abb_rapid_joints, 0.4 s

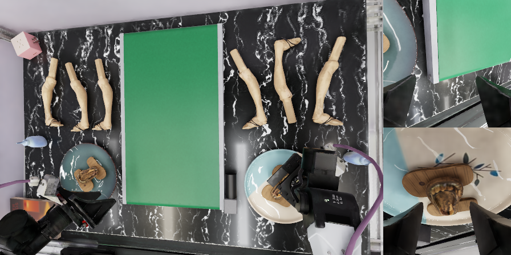R joints -7 105 66 -53 0 36, 278 -315 34, -3 2 -100, -69 -73 1, 67. L joints -11 62 37 -24 21 -28, 252 182 119, 54 -46 -70, 0 -84 55, 88. Camera 453 -198 705, -1 20 -98, -1 -98 -20
T_ROB_R: MoveAbsJ [-7.1,104.7,65.6,-53.4,-0.4,36.5], vmax, fine, tool0;
T_ROB_R: g_MoveTo 67.1;
T_ROB_L: MoveAbsJ [-11.0,62.3,37.0,-23.8,21.2,-28.2], vmax, fine, tool0;
T_ROB_L: g_MoveTo 87.6;

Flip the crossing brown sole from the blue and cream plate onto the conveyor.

T_ROB_R: MoveAbsJ [-6.7,104.7,63.9,-51.9,-0.4,36.5], vmax, fine, tool0;
T_ROB_R: g_MoveTo 66.5;
